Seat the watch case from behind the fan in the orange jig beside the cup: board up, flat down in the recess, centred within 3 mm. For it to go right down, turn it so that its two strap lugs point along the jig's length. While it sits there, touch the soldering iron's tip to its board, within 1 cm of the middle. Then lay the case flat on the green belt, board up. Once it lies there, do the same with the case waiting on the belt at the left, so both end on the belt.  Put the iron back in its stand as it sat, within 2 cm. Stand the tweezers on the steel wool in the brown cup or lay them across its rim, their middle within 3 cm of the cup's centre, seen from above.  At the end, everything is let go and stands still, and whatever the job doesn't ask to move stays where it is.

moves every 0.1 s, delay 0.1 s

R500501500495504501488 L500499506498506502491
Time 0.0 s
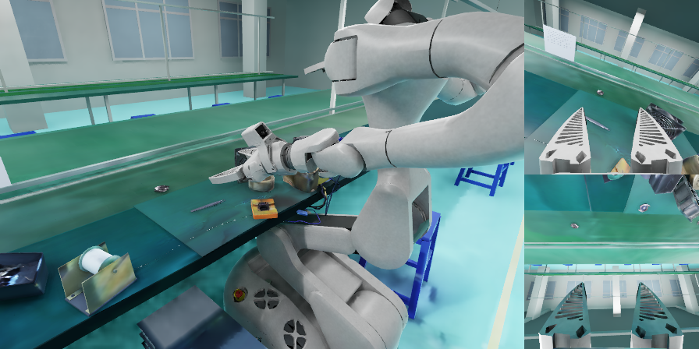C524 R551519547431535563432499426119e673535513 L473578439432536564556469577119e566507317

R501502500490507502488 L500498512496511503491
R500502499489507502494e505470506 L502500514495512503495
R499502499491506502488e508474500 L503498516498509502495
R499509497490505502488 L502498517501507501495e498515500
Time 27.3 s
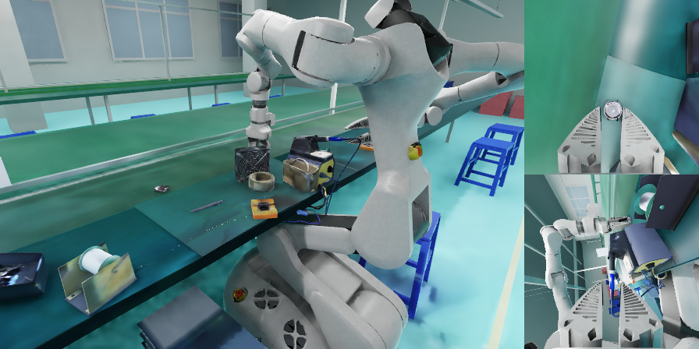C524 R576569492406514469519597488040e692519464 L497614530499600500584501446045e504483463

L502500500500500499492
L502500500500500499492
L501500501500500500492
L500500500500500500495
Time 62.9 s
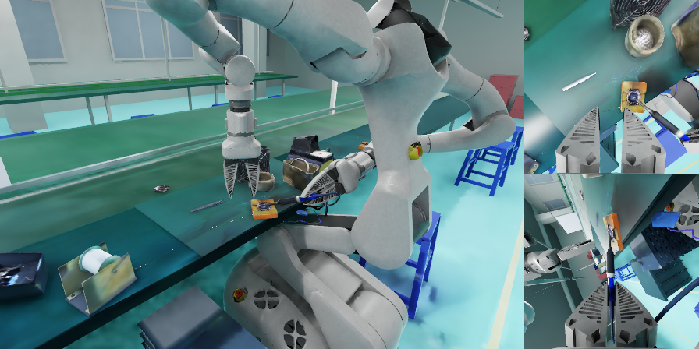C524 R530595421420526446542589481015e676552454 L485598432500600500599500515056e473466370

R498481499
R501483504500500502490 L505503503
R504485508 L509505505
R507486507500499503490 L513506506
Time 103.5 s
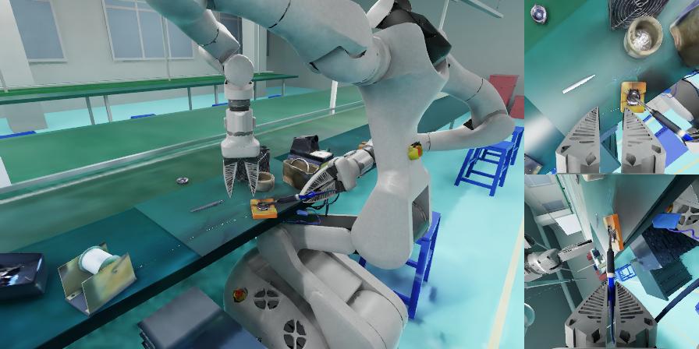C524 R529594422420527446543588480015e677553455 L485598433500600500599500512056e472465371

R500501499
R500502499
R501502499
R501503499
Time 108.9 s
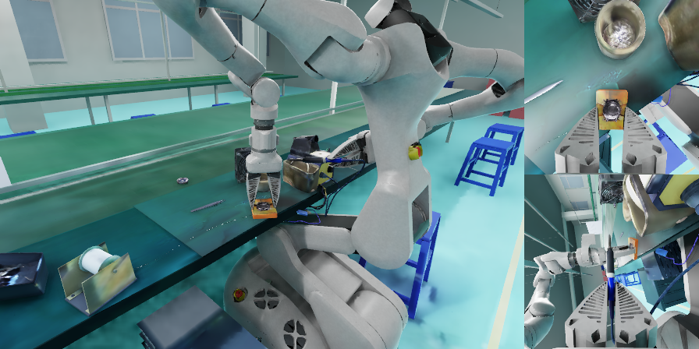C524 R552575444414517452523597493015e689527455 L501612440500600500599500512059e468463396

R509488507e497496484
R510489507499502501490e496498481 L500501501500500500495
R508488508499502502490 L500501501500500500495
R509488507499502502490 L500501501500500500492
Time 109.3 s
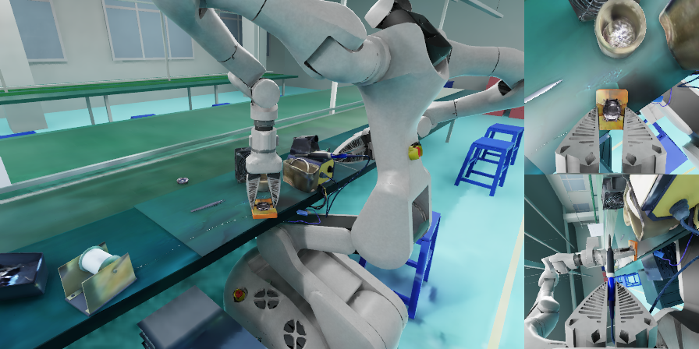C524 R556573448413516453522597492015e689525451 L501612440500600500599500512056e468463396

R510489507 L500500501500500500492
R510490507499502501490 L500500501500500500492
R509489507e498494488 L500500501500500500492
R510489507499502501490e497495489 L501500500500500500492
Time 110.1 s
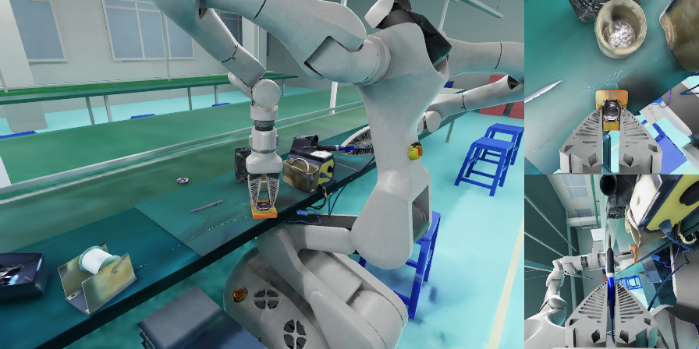C524 R563569455411516457521597492015e688520446 L501612440500600500599500513039e468463396

R506492503498502501490 L500496499500500500506
R508492506 L500495498
R510491508498502500490 L500491498
R510490508 L501487497
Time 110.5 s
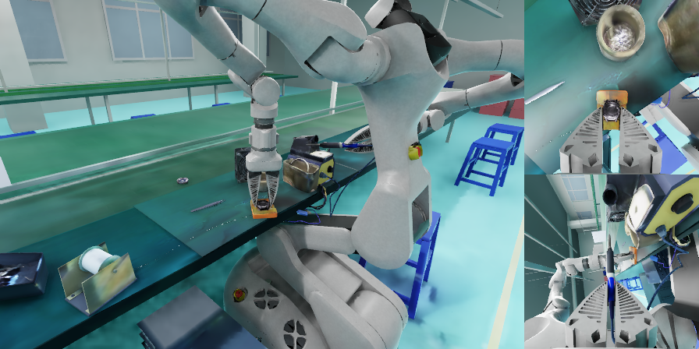C524 R566568458410516459521597491015e688518444 L501610441500600501599500513039e469462395

R509490507498502500490 L501485498
R509490507498502500490 L501484499
R508490507498502501490 L500485500e509487495
R506491505498502501490 L500488500
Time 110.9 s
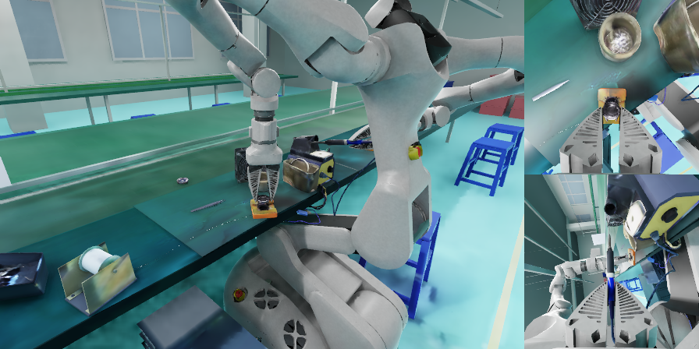C524 R571566461409517461523597490015e688515444 L501605440500600500599500513039e471459392

R506493504498502500490 L500494498
R506493504497502499490 L501498497
R505493504497502500490 L501500497
R505494503498502500490 L501500497
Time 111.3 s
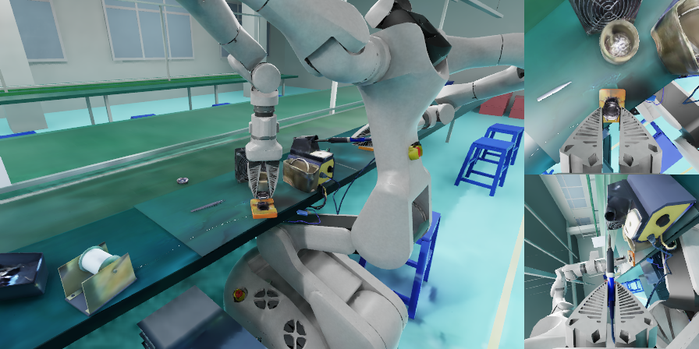C524 R573565464409518463524596487015e688512443 L501603441499600501599500513039e473456391

R505493504 L501500497
R504494503498502500490 L501500498
R503494502
R503493502498501500490
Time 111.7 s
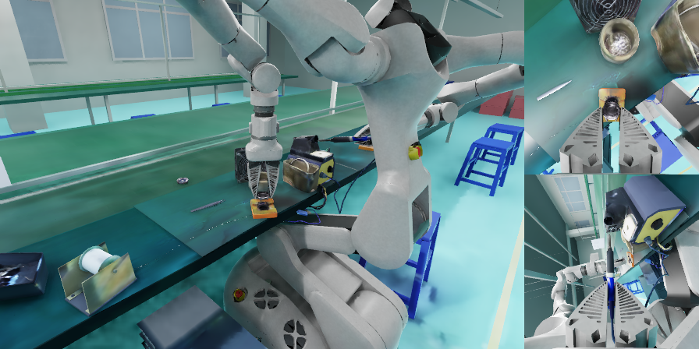C524 R576565465408519465525596486015e688510442 L501603440500600500599500513039e473456391

R502493503
R502493501498501500490
R501494501e498500495
R501494501498501501490e498501495
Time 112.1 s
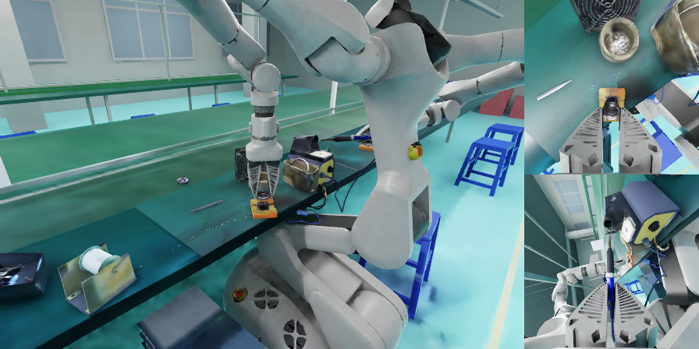C524 R577564467408520466526595484015e688509442 L501603440500600500599500513039e473456391

R500494502
R500493501499501501490
R500494501
R500493500
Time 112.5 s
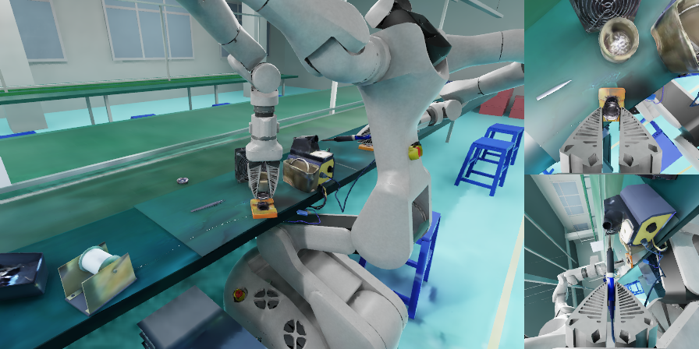C524 R578564468408520467527595483015e688509441 L501603440500600500599500513039e473456391

R500493501498501501490
R500493501
R501494501
R500494501
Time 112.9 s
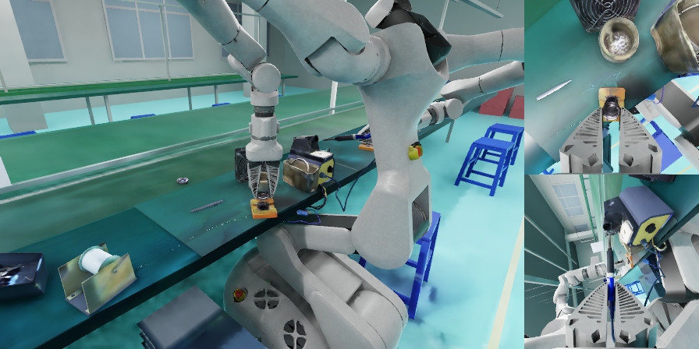C524 R579564468408520468527595482015e688508441 L501603440500600500599500513039e473456391

R500494501499501501490
R500494500e498499495
R500493500
R499494500
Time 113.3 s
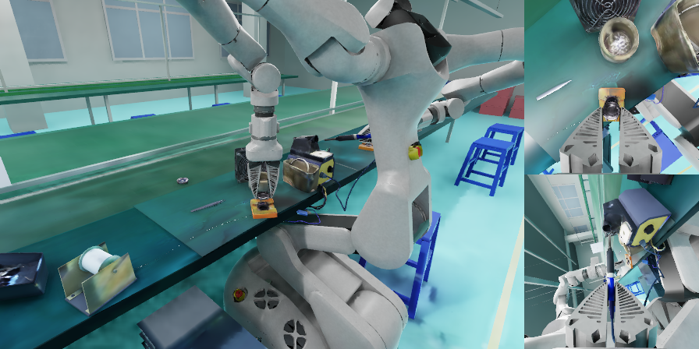C524 R580564469407521468527594482015e688508441 L501603440500600500599500513039e473456391

R498494500
R498494500
R498494500
R498495500
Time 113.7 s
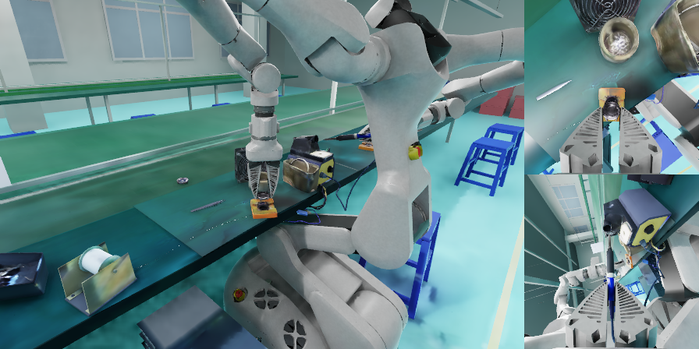C524 R580563469407520468527595482015e688508441 L501603440500600500599500513039e473456391

R499497500
R499498499
hold
hold
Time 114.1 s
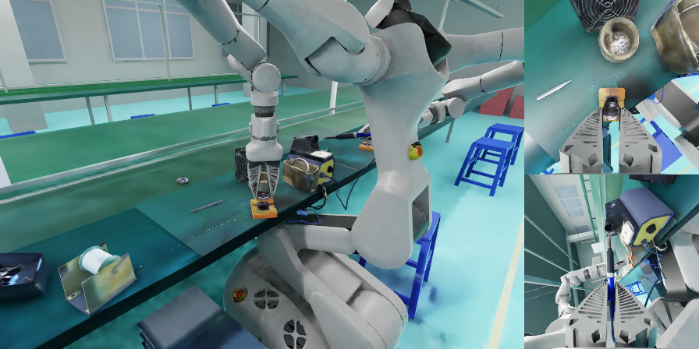C524 R580562469407519468526595481015e688508441 L501603440500600500599500513039e473456391

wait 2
L498500503e500500502
L493501511502501500500e499500504
L486503523504502500500e498502507
L477505533505503500500e497504510
L470507540506504500500e496505514
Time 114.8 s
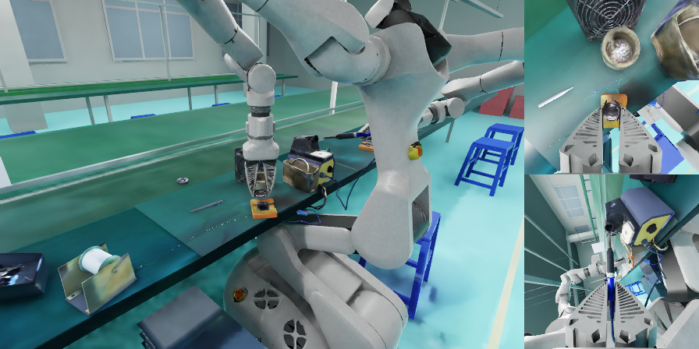C524 R579562469407519468526595481015e688508441 L498603446501600504599499511039e472457393

L464507545507504500500e495506516
L459506548507505501500e495508517
L453505549506506501500e494510520
L449506546505506501500e494511521
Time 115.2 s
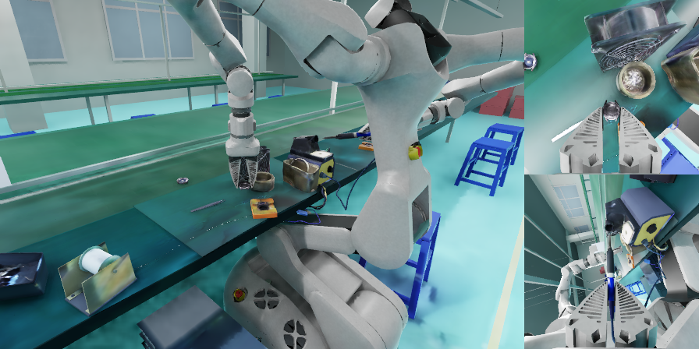C524 R579562469407519468526595481015e688508441 L483605465501599514600498504039e471459398

L444505542504506502500e494513522
L442504537502506502500e494514523
L441504530500505502500e494516524
L440504522498504502500e494518523
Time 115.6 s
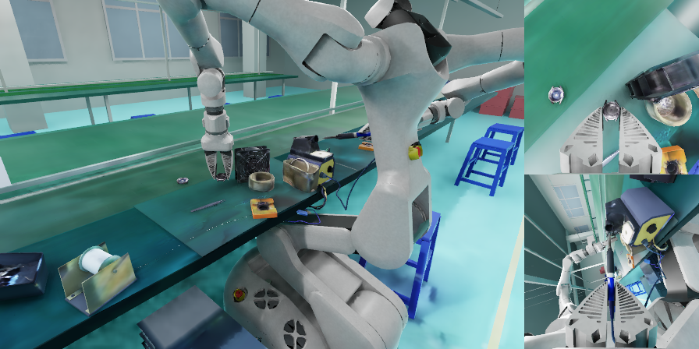C524 R579562469407519468526595481015e688508441 L461606482500598519600501494039e468463407

L440503515497503502500e495519523
L442503507496501502500e495519522
L446502501495499501500e496520521
L450501495494497501500e497520520
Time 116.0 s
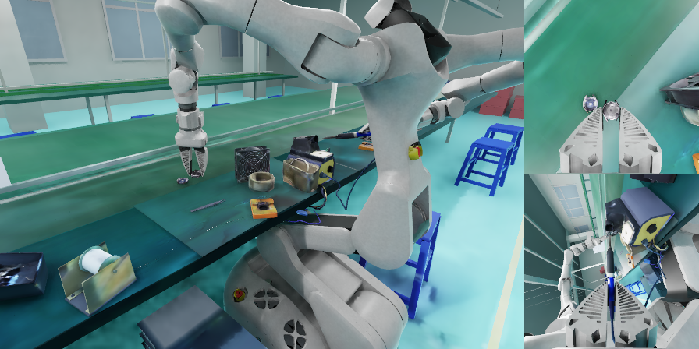C524 R579562469407519468526595481015e688508441 L437605487499599515599503490039e467470415

L455501490493496500500e497520519
L462501487494495499500e498519517
L468502484494494499500e499518515
L473501484495494499500e499516513
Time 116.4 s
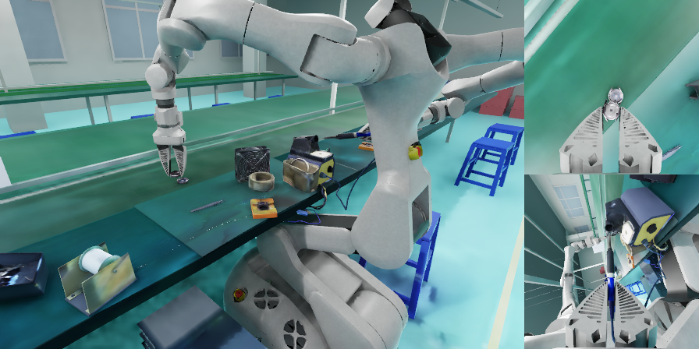C524 R579562469407519468526595481015e688508441 L420604483498600507600502495039e466477422

L480502485496494499500e499514511
L484501487496495499500e499512508
L489501491497496499500e500510507
L495503494498497500500e500506504
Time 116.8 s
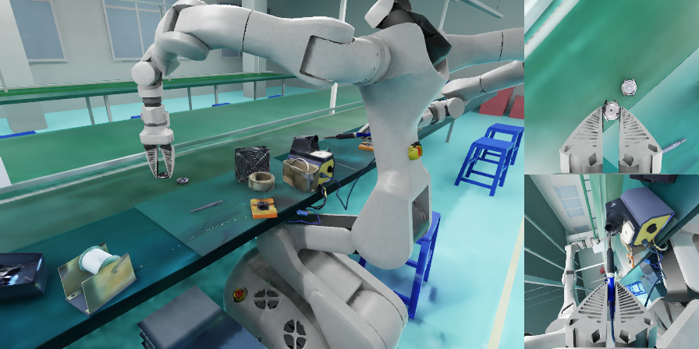C524 R579562469407519468526595481015e688508441 L413604478500600501600500503039e466482426

L497502497e500502501
L497500499
L498501500
L498501500
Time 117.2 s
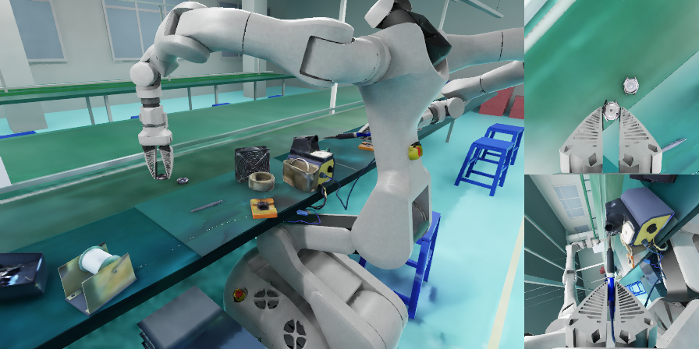C524 R579562469407519468526595481015e688508441 L412604476500600500600500505039e466483426

L498501500
L498501500
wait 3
R496502504 L499505500
R492504508 L499511500
R493505508 L500512500
R493505507 L501510501
R491506509e503509509 L502508502
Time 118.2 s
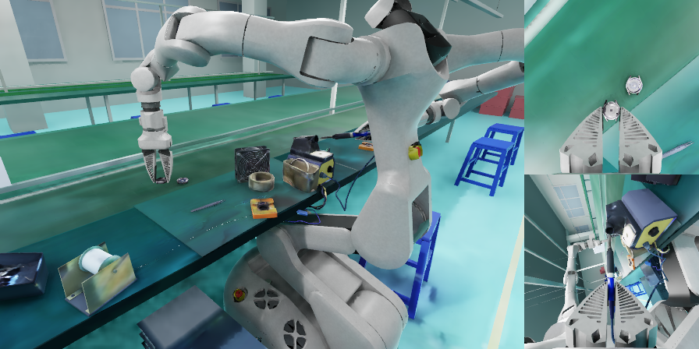C524 R577563471407519468526595481015e689508445 L411608476499600499600501505039e465485427

R494505506e501510504 L502505502
R493503507 L502505502
R491503508 L502506503
R490506510 L502507503
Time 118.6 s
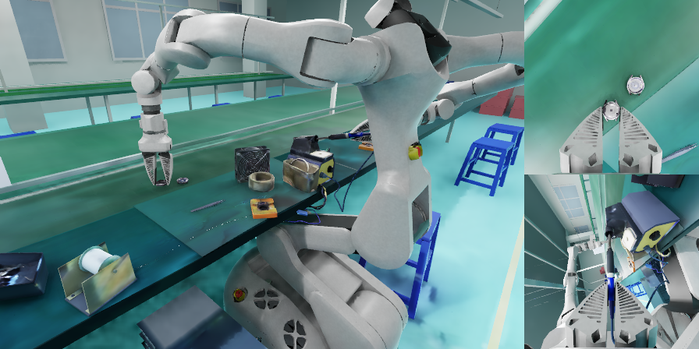C524 R574564474407519468526595481015e690511448 L411610476499600499600501505039e465486427

R490506510e501513510 L502507502
R493504507e499514502 L502504502
R493503507 L502503502
R492504508 L502504503
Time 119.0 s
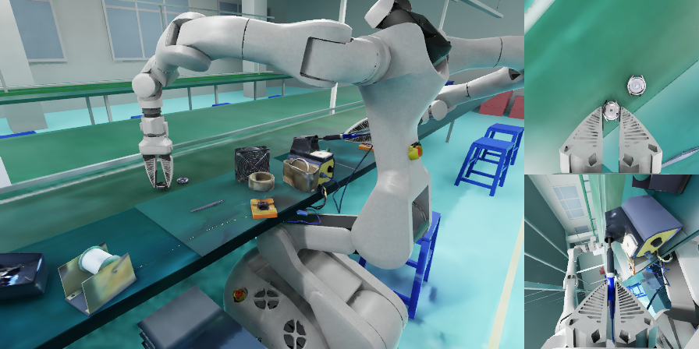C524 R570566477407519468526595481015e691515452 L411612476499600499600501504039e465488428

R491505509 L502504502
R492504508e499512506 L502504502
R492504508e499513504 L502503502
R493503507 L502502503
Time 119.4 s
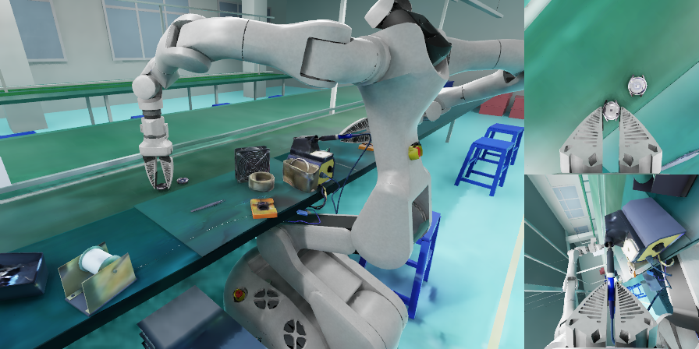C524 R567567480407519468526595481015e691517456 L411613476499600499600501504039e465488428

R493504507 L502501503e502498504
R493504507 L502501503
R495503505e498509501 L499498503
R498502504e498509497 L500498502501500500519
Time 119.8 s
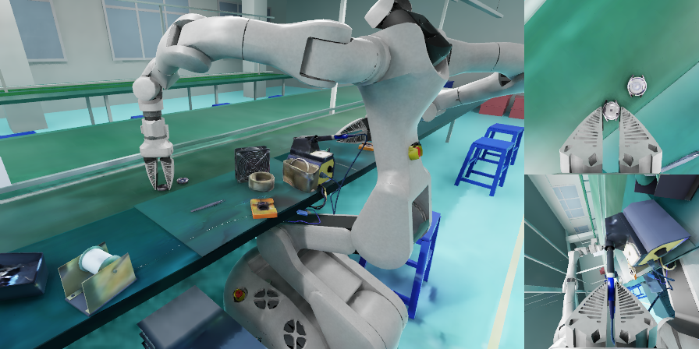C524 R565568482407519468526595481015e691520459 L412614476500600499600500505039e465488429

R499501503 L500499501501500500519
R499501502 L500497501500500500512
L502495501
L501494500
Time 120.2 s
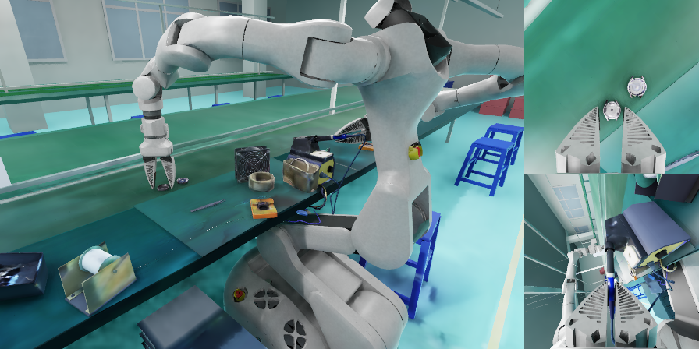C524 R564569483407519468526595481015e691522459 L411613477499600500600501504056e465488428

L501494498
L501495498
Re499504495 L501495497
Re498504495 L500496497
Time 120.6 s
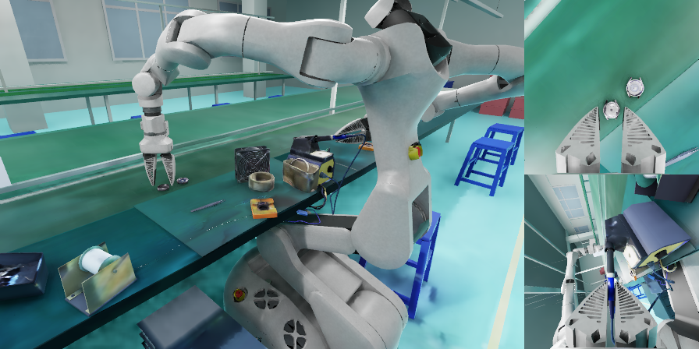C524 R564569483407519468526595481015e691523459 L411611477499600500600501504056e465486428

L500497497
L500497497
L500497497
L500497497
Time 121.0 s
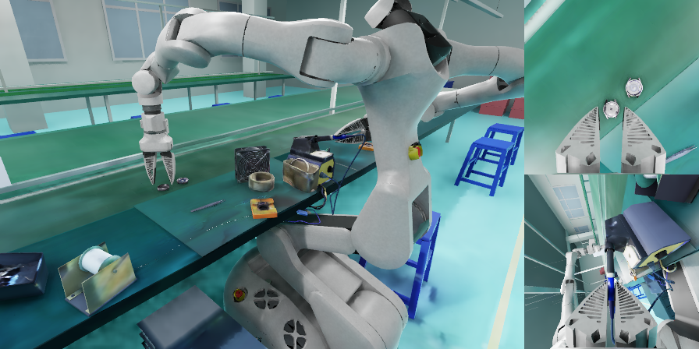C524 R564569483407519468526595481015e690524459 L412609477500600500600500504056e466486428

L500497497
L499497497
L500498497
L500497497
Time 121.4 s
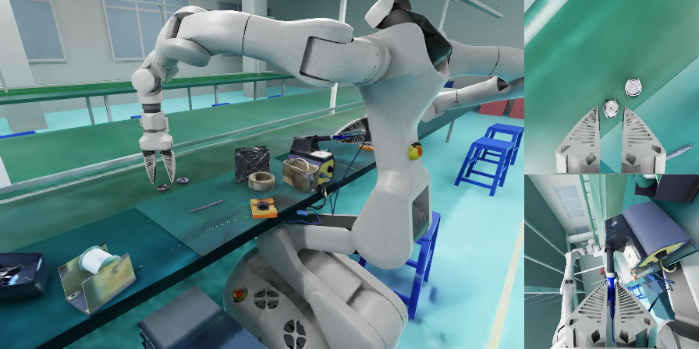C524 R564569483407519468526595481015e690524459 L412608477500600500600500504056e466485428

L500497497
L499497497
L500498496
L499498497
